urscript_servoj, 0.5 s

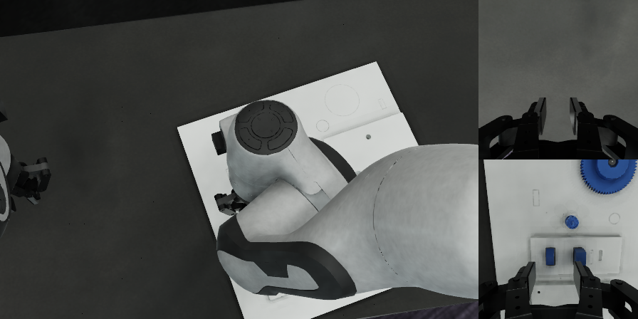R joints 15 10 11 -148 -5 158 -23, 394 -48 62, 0 0 -100, 16 -99 0, 40. L joints 14 -10 -9 -148 -2 139 -48, 430 290 181, 0 0 -100, 18 -98 0, 26. Camera 157 26 1007, 31 -6 -95, -18 -98 0
servoj([0.2584, 0.1749, 0.1954, -2.5857, -0.0919, 2.7494, -0.4068]) # right
rq_move(136) # right
servoj([0.2494, -0.1717, -0.1595, -2.5880, -0.0400, 2.4178, -0.8417]) # left
rq_move(178) # left

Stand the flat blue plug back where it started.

servoj([0.2664, 0.1830, 0.1951, -2.5776, -0.0913, 2.7586, -0.3988]) # right
rq_move(176) # left
